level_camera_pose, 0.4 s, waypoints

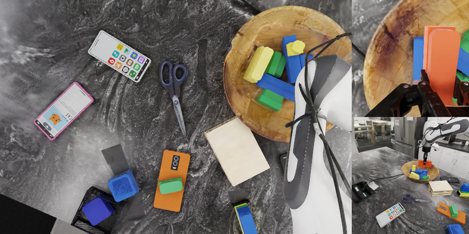R 364 841 80, 0 100 -2, -98 -1 -18, 31. Camera 972, 0 100 -1, 100 0 0
R591710270500600498402499482031

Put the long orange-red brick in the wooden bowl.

R592721273499600500401499484000
